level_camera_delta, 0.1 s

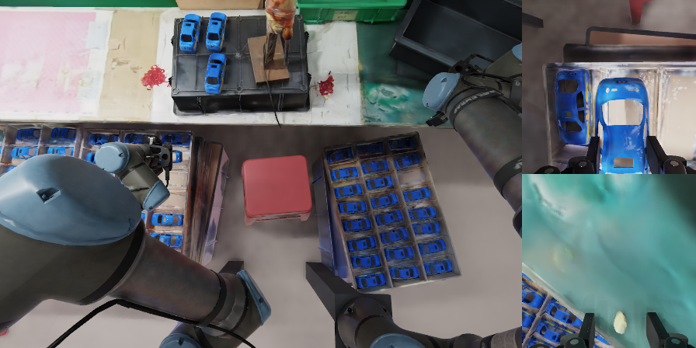R 549 743 318, 0 100 0, 76 0 65, 47. L -373 860 224, 1 97 25, -2 25 -97, 43. Camera 758, -2 98 18, 100 2 0

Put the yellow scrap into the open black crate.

R500500500500500500460 L509427491498524503460
